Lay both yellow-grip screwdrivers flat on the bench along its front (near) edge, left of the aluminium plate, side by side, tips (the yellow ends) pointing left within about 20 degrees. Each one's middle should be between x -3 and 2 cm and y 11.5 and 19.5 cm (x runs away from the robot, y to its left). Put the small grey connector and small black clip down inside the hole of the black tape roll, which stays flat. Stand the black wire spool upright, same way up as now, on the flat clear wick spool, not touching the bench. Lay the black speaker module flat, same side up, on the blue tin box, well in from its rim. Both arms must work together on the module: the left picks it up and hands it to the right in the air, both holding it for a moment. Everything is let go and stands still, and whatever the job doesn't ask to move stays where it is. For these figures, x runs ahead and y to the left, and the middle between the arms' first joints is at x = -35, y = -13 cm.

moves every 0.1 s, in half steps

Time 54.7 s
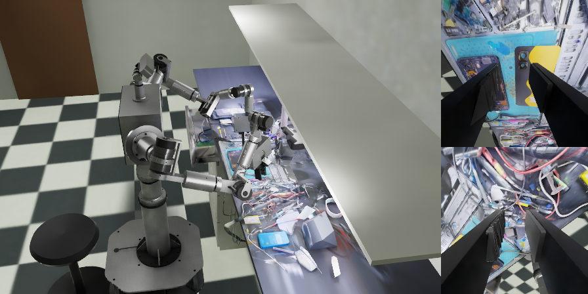C534 R542782601515599499440508421026e513760559 L532792677501600492600500508038e489751727

R518500377500488498500e497518404 L513504567506504500500
R516502377500490502500 L515504567506502500500
R516504377498492504500 L515502567506502500500
R514504377498496506500 L515504565506504502500
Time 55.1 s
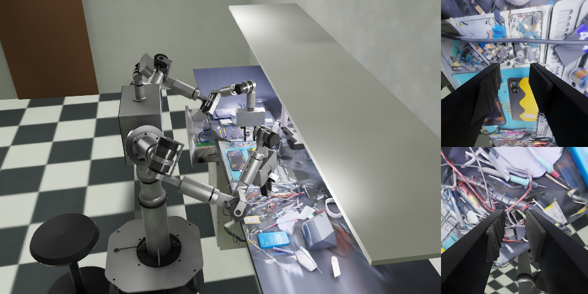C534 R546782571513599500448507415026e511762535 L535793693501600497600500505038e490752736

R510504377499500510500 L517504561506504502500
R510506379497502512500 L519504557
R510508381497502512500 L521506551502504500500
R513518395501502512500 L522508547
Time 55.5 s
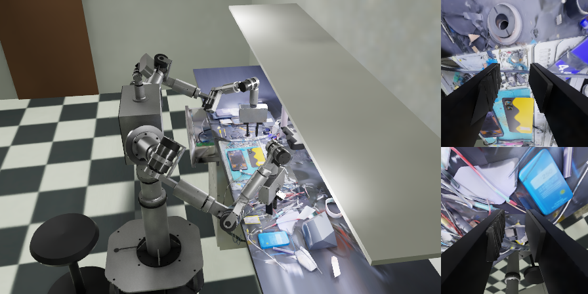C534 R549784546504600499447502415027e508759516 L540794705500600500600500502038e491752743

R517528407503502514500 L522508545500504500500
R522540419505502514500 L522508545
R527548433507502514500 L524508545500504500500
R519544449507500512500 L522508537
